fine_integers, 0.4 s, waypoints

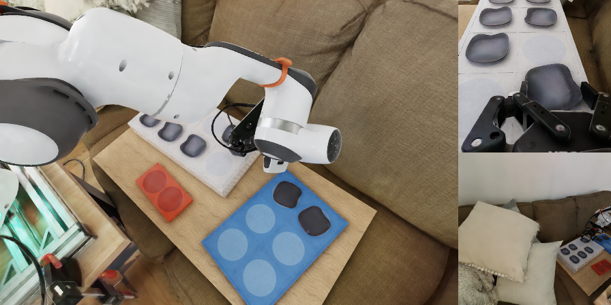R 554 -187 259, -6 81 -58, 100 7 -1, 78. Camera 278 -518 880, 30 42 -86, 70 -71 -11
55401,-18717,25870,-15845,-16913,-8085,7827

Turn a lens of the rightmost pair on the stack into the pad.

54995,-18564,28170,-15515,-17294,-8477,3860
